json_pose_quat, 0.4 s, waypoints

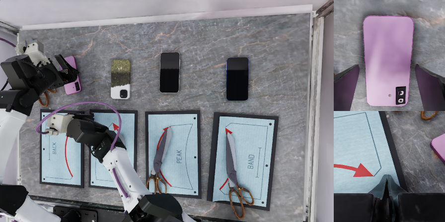R 403 286 24, 24 92 -31, 97 -25 0, 0. L 575 324 28, 56 14 -82, 25 -97 0, 82. Camera 456 -199 681, -3 19 -98, 1 -98 -19
{"right": {"position": [0.403, 0.286, 0.024], "rotation": [0.360, -0.641, -0.496, -0.463], "gripper": 0.000}, "left": {"position": [0.575, 0.324, 0.028], "rotation": [0.036, -0.946, -0.120, -0.299], "gripper": 0.082}}

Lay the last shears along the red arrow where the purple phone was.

{"right": {"position": [0.403, 0.285, 0.021], "rotation": [0.356, -0.648, -0.497, -0.454]}, "left": {"position": [0.585, 0.347, 0.107], "rotation": [0.029, -0.924, -0.121, -0.362], "gripper": 0.083}}
